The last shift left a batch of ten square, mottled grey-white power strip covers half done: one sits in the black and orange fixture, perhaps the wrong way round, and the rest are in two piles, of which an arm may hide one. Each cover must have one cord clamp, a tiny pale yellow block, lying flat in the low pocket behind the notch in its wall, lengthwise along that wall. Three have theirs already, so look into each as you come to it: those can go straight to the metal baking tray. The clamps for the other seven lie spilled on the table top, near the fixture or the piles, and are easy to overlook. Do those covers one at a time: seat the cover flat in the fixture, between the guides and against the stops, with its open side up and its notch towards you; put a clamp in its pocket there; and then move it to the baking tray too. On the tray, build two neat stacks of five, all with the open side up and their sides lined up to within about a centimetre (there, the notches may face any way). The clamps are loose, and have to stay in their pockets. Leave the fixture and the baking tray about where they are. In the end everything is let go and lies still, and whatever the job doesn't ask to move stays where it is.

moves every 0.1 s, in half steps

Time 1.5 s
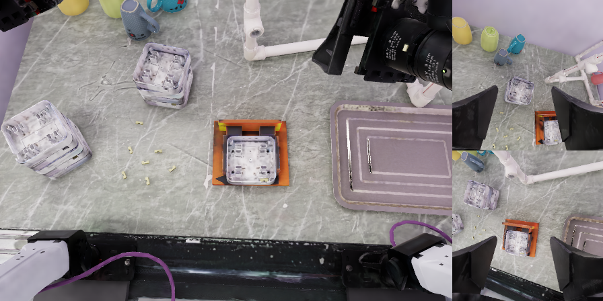C571 R541603324469562573594534511086 L435582341516533593591458499086

R494508494499492498460 L503508501497506502460
R487516489496486497460 L504514500495514503460
R475534475493470492460 L514532501489532509460
R464548465490456487483 L519546501484548513483
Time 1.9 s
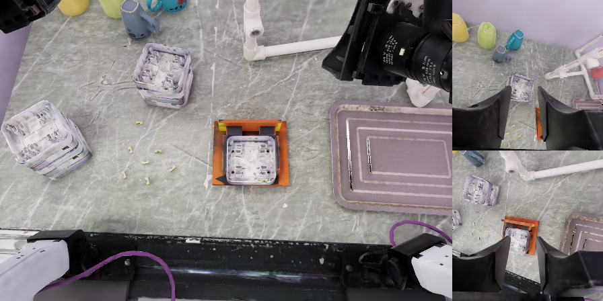C571 R540606322466564569593532516039 L436586341522537590591459494038

R450568452489438481488 L530562500479568521488
R437582441487424477500 L538566495480582525500
R431592433487414473500 L549566489482592529500
R429594430489410472500 L554570481484596529500
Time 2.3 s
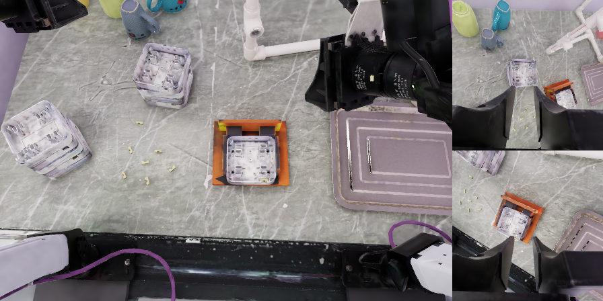C571 R532618315454573551587525543031 L440597344545552572589466468031

R431592429493410472500 L551572476486596533500
R432592428495410471500 L549574473489596534500
R435590429500410470500 L548574471492596534500
R438590429501412469500 L547574469492596534500
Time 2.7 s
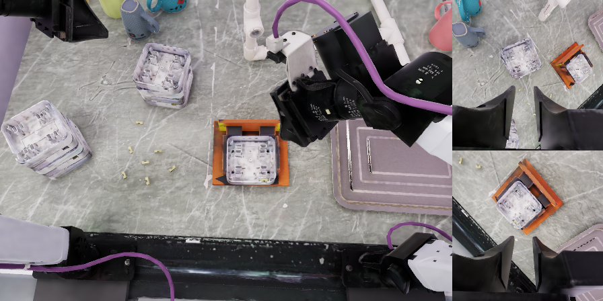C571 R522632304449582526564516575031 L446610344560566545573477436031

R440590430504412470500 L543574467494594535500
R442590434508414473500 L539574467496592534500
R444588440510418476500 L534574467500590537500
R445586446512422477500 L527576471501588538500
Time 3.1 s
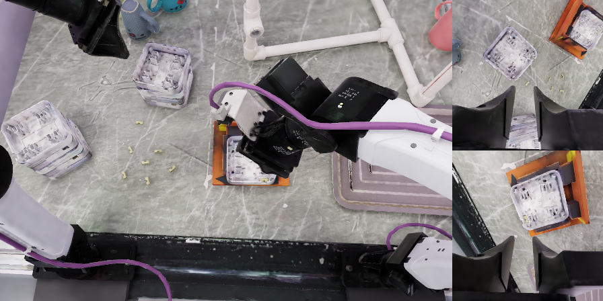C571 R514646293456590506530509595031 L453622342561578516542486410031

R451574461514436483500 L523576476506586540500
R459564472516448487500 L520576478509584541500
R475546489513466495500 L516576480512580539500
R483532498512478498500 L515574485515576535500
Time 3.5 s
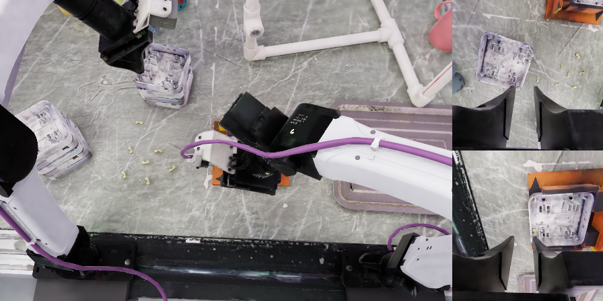C571 R509656288462593499507504600031 L459633340549587499505497400031

R489516504509486500500 L508574486512562530500
R490508503507492501500 L502574487509552525500
R492506502504494500500 L497560495505534518500
R493504499503494501500 L497544499503522510500
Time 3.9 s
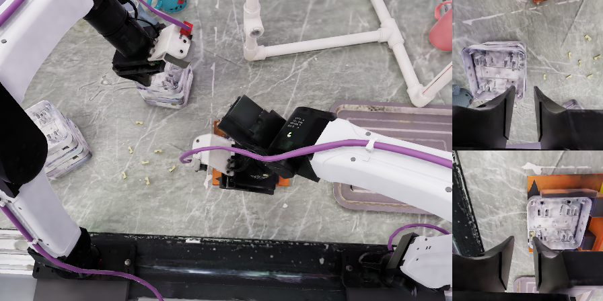C571 R508657288462593500504501600031 L460642338538592494481501402031

R495506498 L497528499501512506500
R496506497 L497520495497508504500
R496504497 L500514491495506503500
R498504497 L500512488494504501500
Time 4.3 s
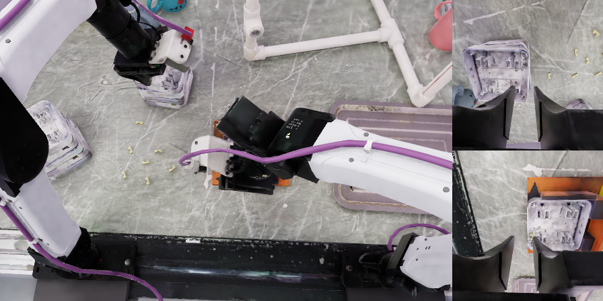C571 R507657288462592500502501600031 L460644340536593495478503402031

L499512487494504501500
L499510487494502501500
L499510487494502501500
L501508490494502501500
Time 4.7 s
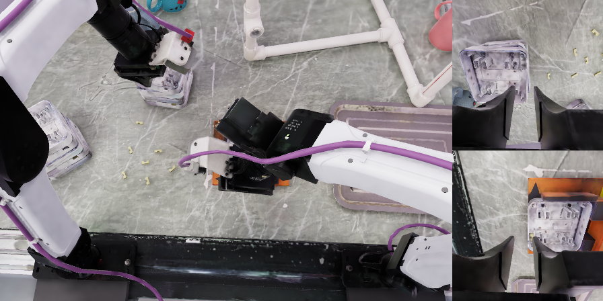C571 R507658288462592500501501600031 L460645339536593494478503403031

L501504493
L499502494
L499498494
L499496494
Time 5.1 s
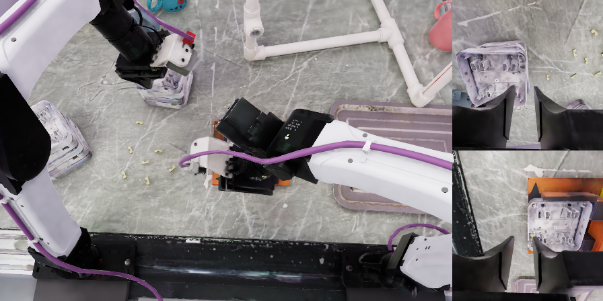C571 R507658288462592500501501600031 L460646339536593492477501403031

L500496496
L499496498
L499496498
L500496500
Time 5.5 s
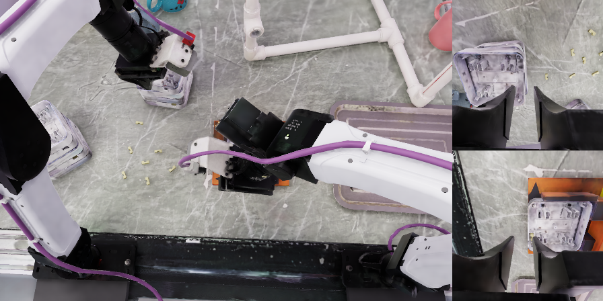C571 R507658288462592500501501600031 L460646338535593492477500403031

L501496502
L501496502
L501496502
R502502503 L497498504
R504506507500502500500 L495500503
R503514510 L493508504
R502518512 L495516503
R500526516 L495524503
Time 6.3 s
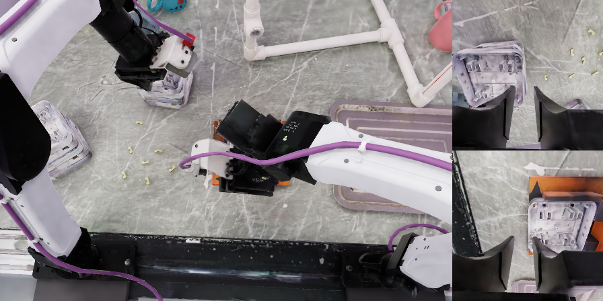C571 R508660288463593499501501600031 L459647337535593491476499403031

R498528517 L494532506
R498532517 L497530511
R497532515 L496530514
R495528512 L497524515
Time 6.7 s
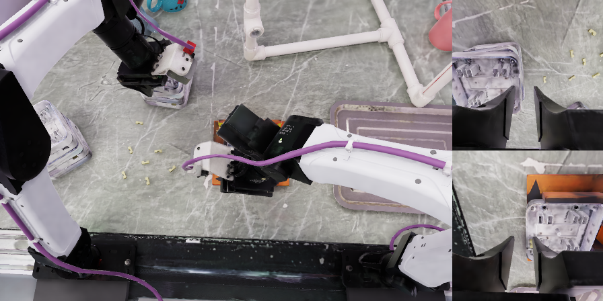C571 R508666289464593499502502600031 L459651337535593490476498403031

R492524511 L497520515
R492516511 L496514514
R492510511 L495512512
R494504510 L496510509
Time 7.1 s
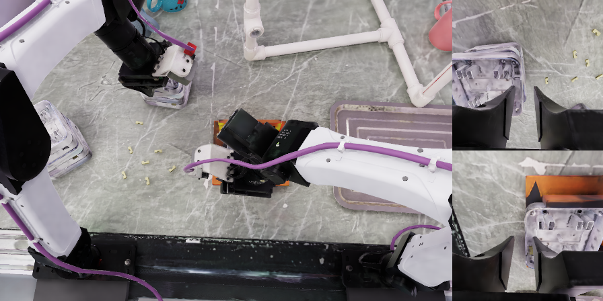C571 R508669289463593500502501600031 L459652337535593491476499403031

R496500509 L496510509
R498500508 L496510509
R499498507 L495508507
R500500504 L497506506
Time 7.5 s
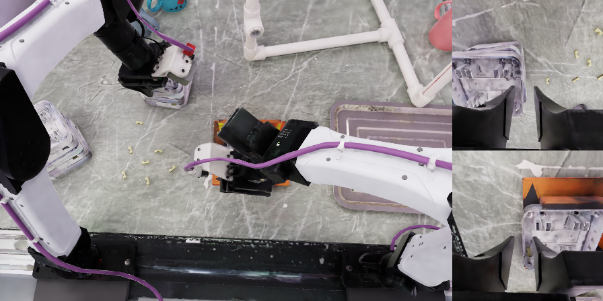C571 R508669290462593500502500600031 L459653338535593491476500403031

L499504503
hold
hold
hold
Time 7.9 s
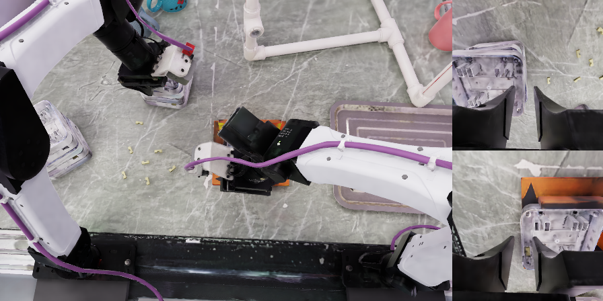C571 R508669290462593501502500600031 L459653338536593492476501403031

hold
R499500498499500498469 L502502499498500501470
R499500498499500498469 L502502499498500501469
R499498498499500498481 L500500500500500500481
